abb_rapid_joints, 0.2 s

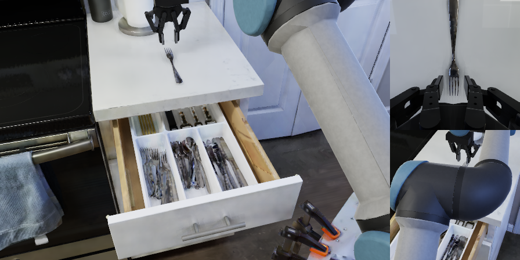R joints -212 -31 39 -98 -90 -168, 797 -331 77, 0 1 -100, 69 72 1, 33. Camera 199 470 584, 40 -63 -66, -85 -53 0
MoveAbsJ [-211.6,-30.5,38.9,-97.9,-89.7,-167.7], vmax, fine, tool0;
g_MoveTo 33.2;

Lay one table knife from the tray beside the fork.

MoveAbsJ [-211.2,-36.3,45.8,-99.6,-89.9,-167.3], vmax, fine, tool0;
g_MoveTo 22.8;
